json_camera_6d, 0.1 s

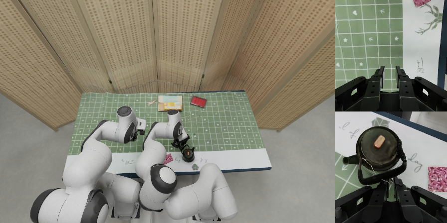R 99 260 1235, 21 78 59, -89 40 -22, 8. L -209 159 1119, 0 49 87, -2 87 -49, 20. Camera 1261, 0 -49 -87
{"right": {"position": [0.099, 0.260, 1.235], "rotation": [0.404, 0.480, -0.779, -0.891, 0.399, -0.216], "gripper": 0.008}, "left": {"position": [-0.209, 0.159, 1.119], "rotation": [1.000, 0.019, -0.012, -0.022, 0.871, -0.491], "gripper": 0.020}}

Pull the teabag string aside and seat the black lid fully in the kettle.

{"right": {"position": [0.105, 0.267, 1.230], "rotation": [0.415, 0.479, -0.774, -0.887, 0.402, -0.227], "gripper": 0.000}, "left": {"position": [-0.209, 0.159, 1.119], "rotation": [1.000, 0.019, -0.012, -0.023, 0.870, -0.492], "gripper": 0.020}}
